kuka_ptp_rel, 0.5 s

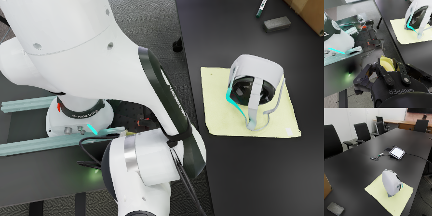R joints -78 -2 16 -157 29 122 24, 198 -188 219, 13 59 -80, 96 -28 -5, 44. Camera 178 -414 955, 6 45 -89, 99 -13 1

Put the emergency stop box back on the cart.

PTP_REL {A1 -8.76, A2 -8.75, A3 -9.34, A4 -10.47, A5 1.92, A6 1.75, A7 0.15}
GRIP(4.4)
